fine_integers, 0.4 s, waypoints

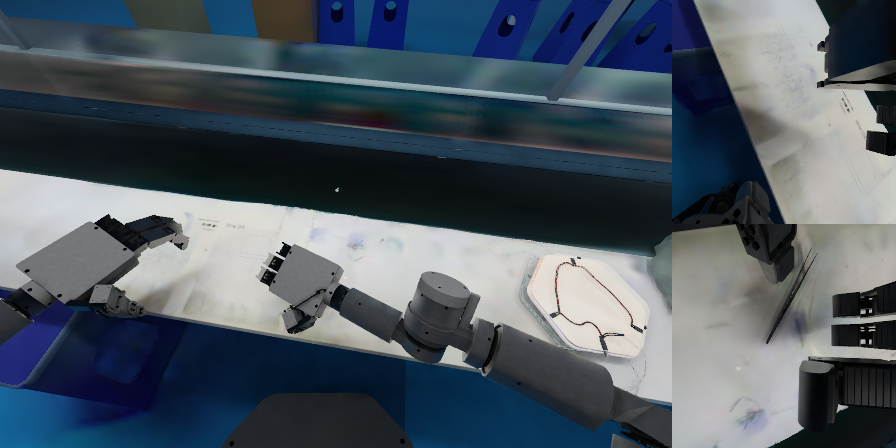R 450 33 55, 9 -2 -100, -87 -50 -7, 52, tips -59 -60 140, -72 -120 139, -48 -138 137, -5 -90 65. L 458 319 128, -3 4 -100, 100 -8 -4, 124, tips -62 49 146, -91 185 128, -72 217 121, -11 105 32. Camera 244 -41 623, 56 -1 -83, -1 -100 1
45015,3324,5459,-26900,15627,-1281,5231,-5897,-6047,14042,-7176,-12023,13869,-4771,-13822,13693,-542,-9030,6513,45839,31903,12799,-22724,-20973,25,12427,-6158,4863,14628,-9067,18533,12790,-7228,21682,12050,-1096,10457,3231

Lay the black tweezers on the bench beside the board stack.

44812,2941,2311,-26986,15552,-1000,5473,-5897,-6055,14037,-7172,-12014,13865,-4767,-13814,13689,-547,-9020,6475,45841,31894,12806,-22725,-20974,31,12421,-6168,4881,14625,-9036,18482,12802,-7232,21687,12048,-1099,10457,3221
